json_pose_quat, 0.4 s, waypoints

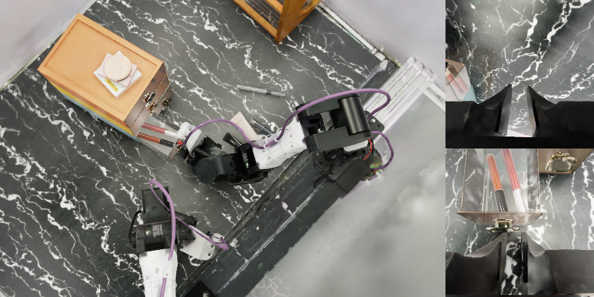R 295 -7 24, 87 16 -47, 21 -97 7, 22. L 195 165 90, 2 -17 -98, -44 88 -17, 22. Camera 46 119 1264, 14 -15 -98, -71 -70 0
{"right": {"position": [0.295, -0.007, 0.024], "rotation": [0.026, -0.850, -0.109, -0.515], "gripper": 0.022}, "left": {"position": [0.195, 0.165, 0.090], "rotation": [0.010, 0.226, -0.970, 0.088], "gripper": 0.022}}

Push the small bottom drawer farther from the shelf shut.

{"right": {"position": [0.352, 0.022, 0.042], "rotation": [0.062, -0.810, -0.098, -0.574], "gripper": 0.021}}
